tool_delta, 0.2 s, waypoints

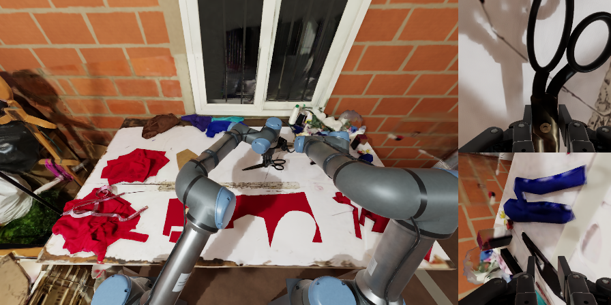R 623 795 611, 62 61 49, -48 79 -38, 24. L 207 867 700, 0 100 0, 26 0 -97, 28. Camera 939, -1 74 68, 100 1 0

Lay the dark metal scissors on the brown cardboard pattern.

R500500500500500500501 L457481499500500513472
